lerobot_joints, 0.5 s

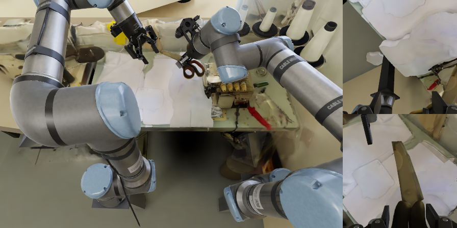R joints 109 -96 107 -129 -78 -27, 462 26 330, 36 34 -87, 74 -67 4, 53. L joints -81 -96 -81 -118 65 -43, 460 156 352, -31 -48 -82, 84 -54 0, 70. Camera -123 50 939, 48 3 -88, 3 -100 -2
{"right_j1.pos": 108.9, "right_j2.pos": -95.6, "right_j3.pos": 107.2, "right_j4.pos": -129.1, "right_j5.pos": -78.0, "right_j6.pos": -27.1, "right_grip.pos": 61, "left_j1.pos": -80.5, "left_j2.pos": -96.3, "left_j3.pos": -80.7, "left_j4.pos": -118.0, "left_j5.pos": 64.8, "left_j6.pos": -42.8, "left_grip.pos": 80}

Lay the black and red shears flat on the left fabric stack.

{"right_j1.pos": 120.0, "right_j2.pos": -90.0, "right_j3.pos": 105.1, "right_j4.pos": -135.9, "right_j5.pos": -79.4, "right_j6.pos": -16.9, "right_grip.pos": 16, "left_j1.pos": -80.5, "left_j2.pos": -96.3, "left_j3.pos": -80.7, "left_j4.pos": -118.0, "left_j5.pos": 64.8, "left_j6.pos": -42.8, "left_grip.pos": 80}
